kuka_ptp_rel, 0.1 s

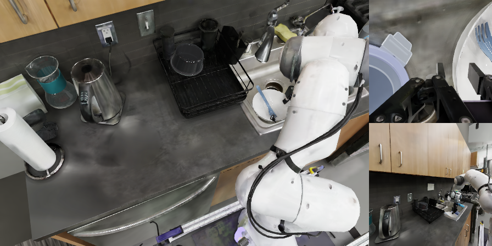R joints -39 53 -18 -93 40 120 -67, 401 -439 67, 9 41 -91, 21 88 42, 36. Camera -47 284 1070, 47 -21 -86, -42 -91 -1

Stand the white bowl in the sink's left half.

PTP_REL {A1 -0.04, A2 -0.21, A3 -0.07, A4 0.02, A5 -0.11, A6 -0.23, A7 0.07}
GRIP(35.1)
